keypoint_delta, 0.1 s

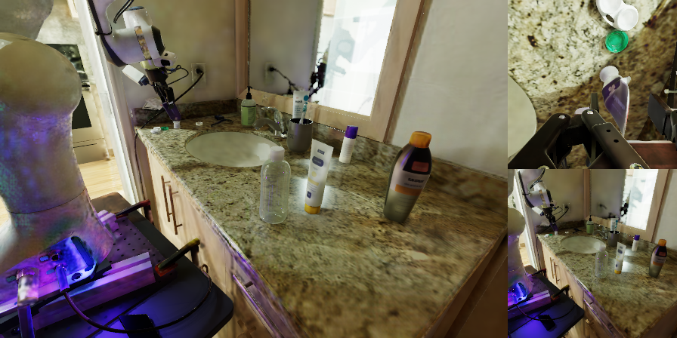R -360 212 1030, 6 94 34, -69 -21 70, 52. Camera 327, 1 45 90, 100 -2 0

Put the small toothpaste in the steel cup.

R500500499476491529531508474
